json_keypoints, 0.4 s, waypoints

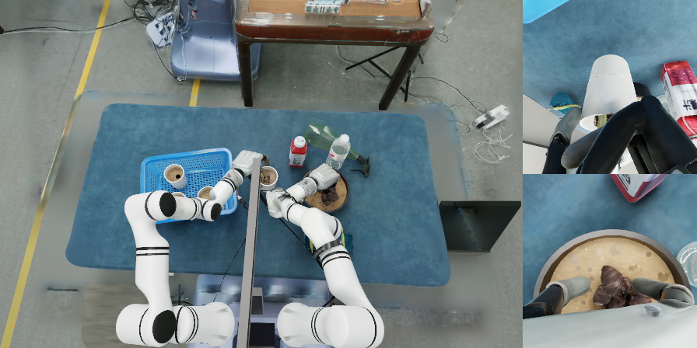R 492 -221 61, 10 10 -99, 74 -68 0, 46, tips -6 94 124, -20 129 150, -21 81 87, -36 80 73, -52 81 66. L 482 -12 157, -16 -59 -79, 96 -27 0, 70, tips 4 79 136, 17 140 148, 23 71 93, 31 80 72, 46 87 62. Camera 16 -29 1314, 38 2 -93, 1 -100 -2
{"right": {"points": [480.5, -233.9, 179.7, 467.8, -199.3, 60.9, 516.3, -243.7, 61.0], "thumb": [-6.4, 94.2, 124.2], "index": [-19.5, 128.9, 149.9], "middle": [-20.7, 80.5, 86.9], "ring": [-36.1, 80.0, 72.8], "little": [-52.3, 80.6, 66.2]}, "left": {"points": [501.3, 59.0, 251.9, 525.0, -24.3, 157.5, 438.4, -0.1, 157.2], "thumb": [4.5, 79.0, 136.3], "index": [16.5, 139.5, 148.3], "middle": [22.9, 70.6, 92.6], "ring": [30.7, 80.4, 72.1], "little": [46.3, 87.4, 62.0]}}

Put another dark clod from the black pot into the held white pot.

{"right": {"points": [480.6, -235.4, 169.2, 464.9, -198.7, 50.3, 518.9, -248.2, 50.4], "index": [-19.5, 128.7, 149.9]}, "left": {"points": [501.4, 59.0, 252.2, 513.1, -21.0, 157.7, 450.3, -3.4, 157.5], "thumb": [4.6, 78.2, 136.9], "index": [16.6, 139.3, 148.3]}}
